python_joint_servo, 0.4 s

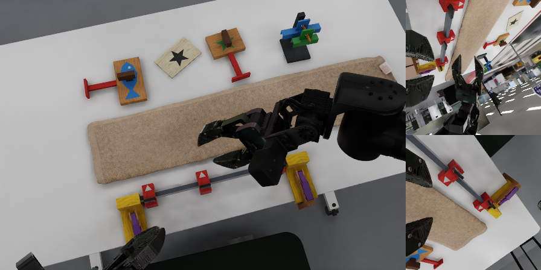R joints -48 -52 72 -108 12 -4 41, 397 -14 100, 12 68 -73, 64 51 58, 50. L joints 42 80 -25 -130 92 -20 -24, 248 117 154, 54 -82 -20, -30 -41 86, 24. Camera 170 50 856, 33 -8 -94, -23 -97 0
right.servo_j([-0.837, -0.911, 1.260, -1.889, 0.211, -0.078, 0.710])
right.gripper.move(0.050)
left.servo_j([0.731, 1.404, -0.439, -2.270, 1.610, -0.347, -0.415])
left.gripper.move(0.024)

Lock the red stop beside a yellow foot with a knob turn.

right.servo_j([-0.902, -0.986, 1.252, -1.829, 0.360, -0.243, 0.693])
left.servo_j([0.635, 1.605, -0.336, -2.348, 1.569, -0.212, -0.297])
